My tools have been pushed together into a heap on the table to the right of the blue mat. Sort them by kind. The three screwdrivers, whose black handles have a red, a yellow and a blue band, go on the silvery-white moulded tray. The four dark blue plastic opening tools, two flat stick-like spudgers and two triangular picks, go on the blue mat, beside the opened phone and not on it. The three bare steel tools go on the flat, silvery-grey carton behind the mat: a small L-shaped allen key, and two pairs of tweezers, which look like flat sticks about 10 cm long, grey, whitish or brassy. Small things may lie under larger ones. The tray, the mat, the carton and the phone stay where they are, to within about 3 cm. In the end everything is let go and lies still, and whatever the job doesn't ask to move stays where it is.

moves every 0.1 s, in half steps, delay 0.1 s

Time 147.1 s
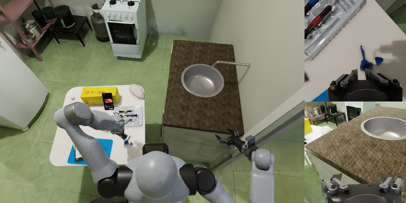C558 R607770359464558573590501543090e614739219 L446820363502600501578499438017e415663335

L503500495501490503500
L505500494499486502500
L510500493500486500500e525492507
L510502493500486500500e525492507
L507502490499486502500
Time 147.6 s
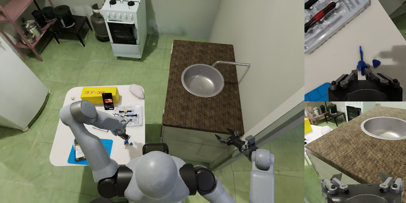C558 R607770359464558573590501543090e614739219 L447820362501600502585500447017e420661337

L503500495500492500500
L502500496
hold
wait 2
L510516520500498500500
L524532544
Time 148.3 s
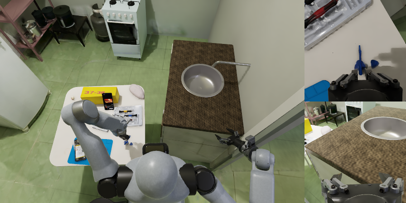C558 R607770359464558573590501543090e614739219 L449821362501600501587500451017e423662338

L520526538
L509526519501498503500
L503532508
L503528504e490530517
L501516503e483520508
